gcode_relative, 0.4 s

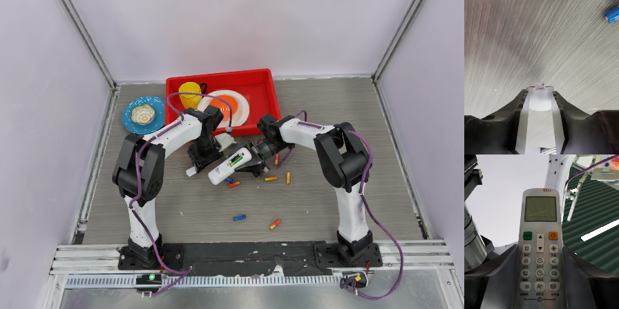R 241 38 175, -50 86 -10, -86 -51 0, 47. L 300 166 51, 0 0 -100, -87 -49 0, 26. Camera -176 18 947, 50 3 -86, -1 -100 -4

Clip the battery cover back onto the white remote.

T1 G91 G1 X0.0 Y0.0 Z0.0 A0.0 B0.0 C0.0 S35.8
T2 G91 G1 X-5.5 Y-26.5 Z81.0 A-3.5 B-3.3 C2.9 S16.0
